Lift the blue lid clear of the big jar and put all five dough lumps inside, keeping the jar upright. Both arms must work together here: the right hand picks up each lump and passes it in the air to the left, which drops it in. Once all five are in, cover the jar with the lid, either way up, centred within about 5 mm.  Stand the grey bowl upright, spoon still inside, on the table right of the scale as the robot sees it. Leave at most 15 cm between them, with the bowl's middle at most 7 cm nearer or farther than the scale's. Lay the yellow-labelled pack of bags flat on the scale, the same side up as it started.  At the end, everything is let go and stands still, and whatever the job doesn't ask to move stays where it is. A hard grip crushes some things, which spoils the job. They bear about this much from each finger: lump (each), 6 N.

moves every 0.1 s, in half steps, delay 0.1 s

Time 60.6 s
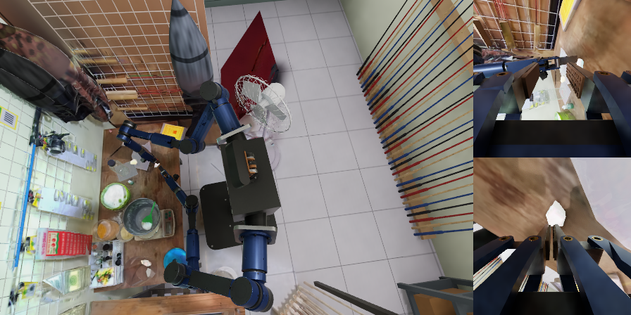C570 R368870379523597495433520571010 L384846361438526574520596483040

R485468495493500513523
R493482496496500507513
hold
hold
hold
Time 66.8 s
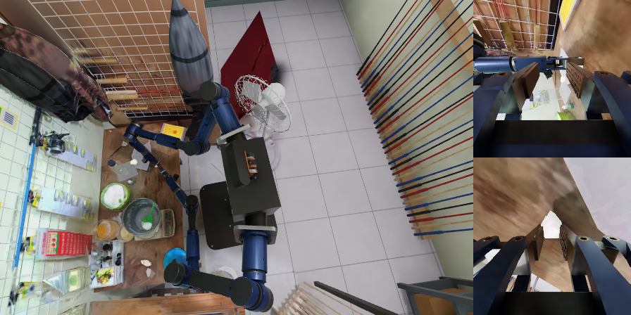C570 R367876378516598492433517572021 L384846361438526574521596483040

hold
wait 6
R498490500
R498480500
R500468500498494500500
R500462498496490499500
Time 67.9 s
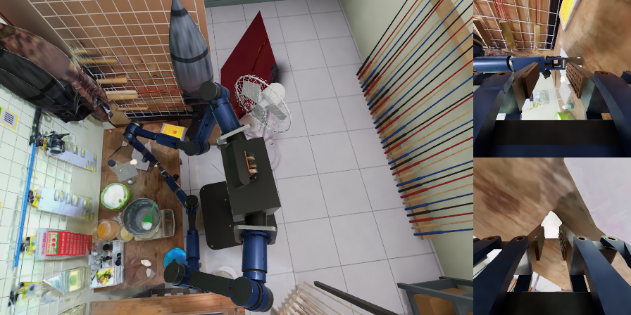C570 R367874378516598491432518572020 L384846361438526574521596483040

R503468496492482498500
R509474498489474496500
R511474498487472495500
R511472498487470495500
R511472498487468495500 L491504504498500500494
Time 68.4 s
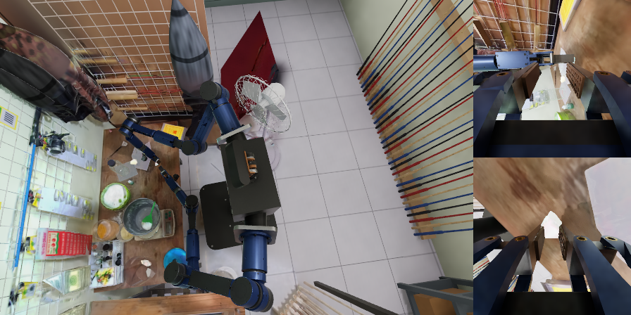C570 R370865378522597486419526552020 L384846361438526574521596483040

R511472496485468495500 L482508507498500500494
R511472498487470495500 L476512509498502502500
R509474498489472496500 L469516510496504501500
R507478497489478496500 L467518510496502501500
R506482499491480496500 L467518512495502503500
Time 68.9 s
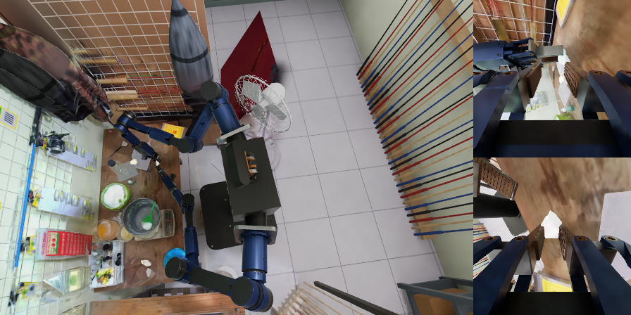C570 R373858376532593481409535522020 L378849362439528574520596480034

R504486501494484499500 L472516517
R502488498496490499500 L476514518498502502500
R502494498496494499500 L484510517
L489508516
L494504511
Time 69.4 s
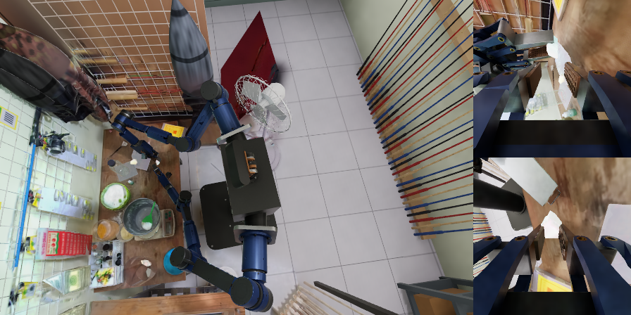C570 R374855376535592480408537510020 L371853367440529575519596478034

L501500504
hold
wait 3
L500504508
L503508517
L506506522500500500491
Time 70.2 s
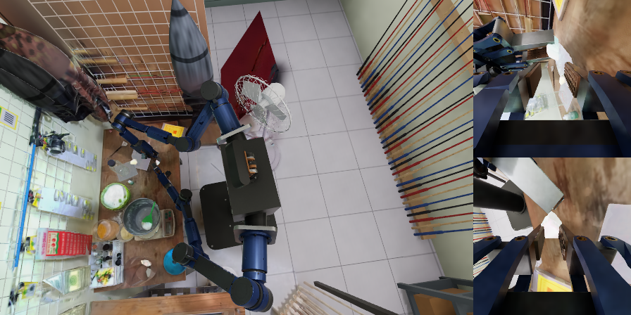C570 R374855376535592480408537510020 L371854369440529575518596478034

L504506521500500500491
L502504519500500500484
L505502517498500500490
L504502509500500500494
hold
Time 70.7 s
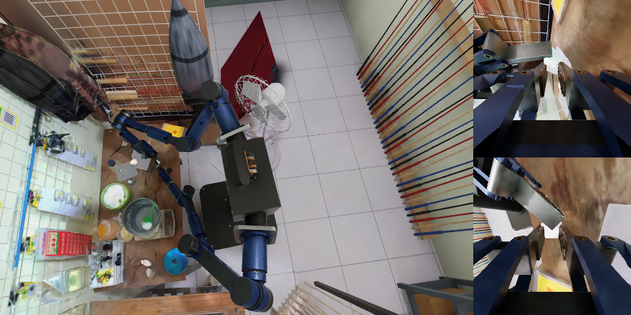C570 R374855376535592480408537510020 L372855373440529575519596478015

hold
hold
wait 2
L500500502500500500495
L499500504500500500495
hold
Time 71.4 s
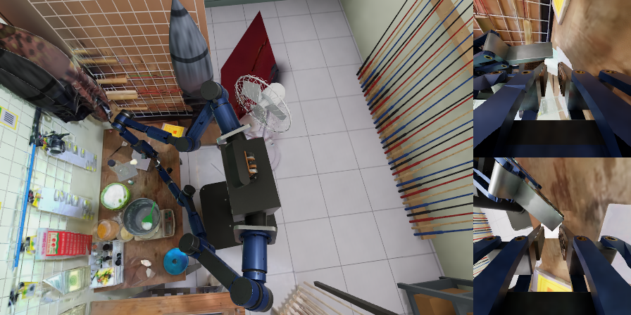C570 R374855376535592480408537510020 L372855373440529575519596478011

hold
hold
hold
L500500500500500500504
L502500502
L502498502
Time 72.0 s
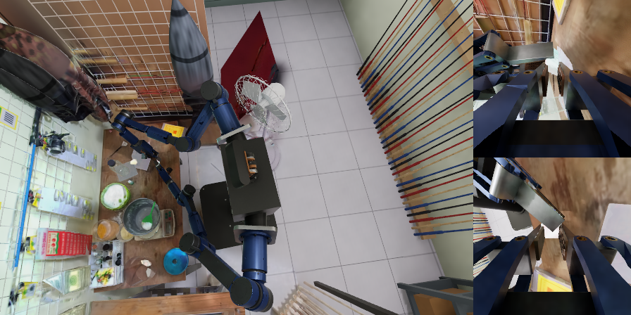C570 R374855376535592480408537510020 L372855374440529574518596478013

hold
L500498500500500500496
L502498502
hold
hold
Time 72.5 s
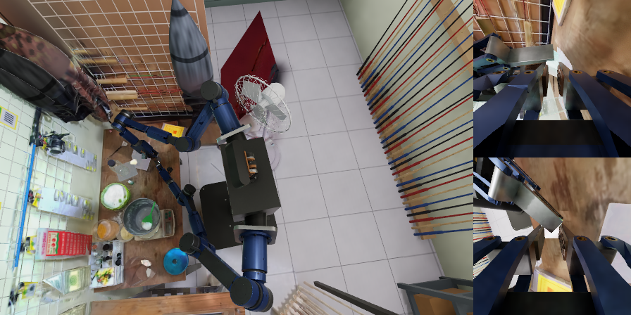C570 R374855376535592481408537510020 L372855374440529575519596478011

hold
hold
L500500500500502500504
hold
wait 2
L500500500500500500496
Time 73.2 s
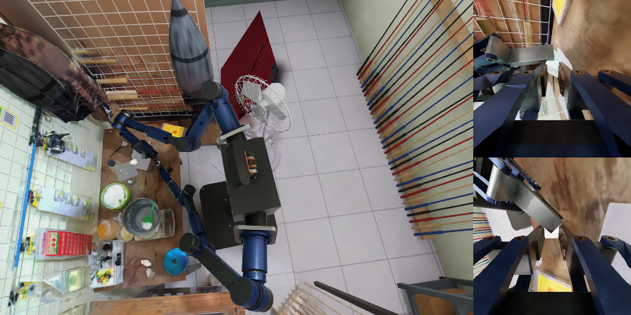C570 R374855377535592481408538510020 L372855374441529575518596477013

hold
hold
hold
hold
hold
R500500500502500500515
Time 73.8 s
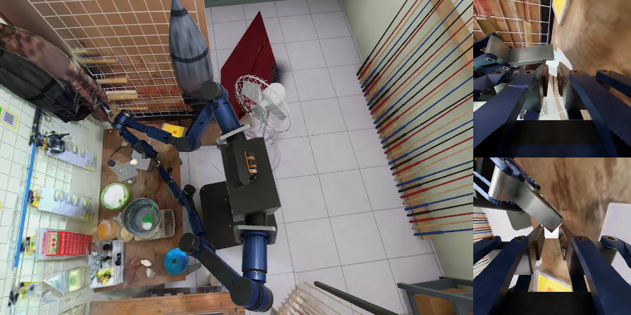C570 R374855377535592481408538510020 L372855374440529575519596478011

R500502500502500500515
R500502500500500500510
hold
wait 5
R495482503 L498496487502498498500
R488466508 L501492476505498497500
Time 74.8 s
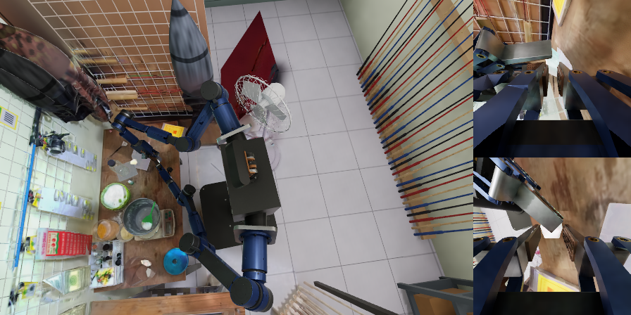C570 R374854376535592481408538510033 L373855374440529575519596478011

R461474519501514504500 L498486461516490493500
R439484530504526511500 L499480453529484488500
R419502545507540518513 L508464440522480490500
R404518552508552520513 L510446431511474494500
R401522557510554520509 L512428421509468494500
